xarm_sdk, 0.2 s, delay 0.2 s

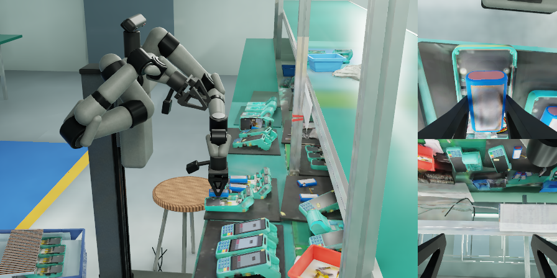R 280 -261 400, 80 -3 -60, 3 100 -1, 89. L 317 -202 67, 0 1 -100, -9 100 1, 36. Camera 448 -1751 828, -10 93 -34, 99 10 0
right.set_servo_cartesian([279.9, -260.5, 400.5, -179.0, 53.0, 179.1])
right.set_gripper_position(842)
left.set_servo_cartesian([316.8, -201.8, 67.5, 179.6, 0.0, -175.0])
left.set_gripper_position(336)

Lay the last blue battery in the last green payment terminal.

right.set_servo_cartesian([280.1, -259.0, 402.3, -179.0, 53.1, 179.1])
left.set_servo_cartesian([313.9, -205.3, 47.9, 179.6, 0.0, -176.1])
left.set_gripper_position(226)
